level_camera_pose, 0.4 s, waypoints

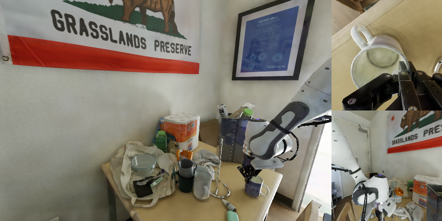R 452 523 620, 2 100 2, -99 3 -10, 6. Camera 604, 0 22 98, 100 -1 0
R613631405502600502401503490006

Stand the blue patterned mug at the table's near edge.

R613632406503600502400503492030
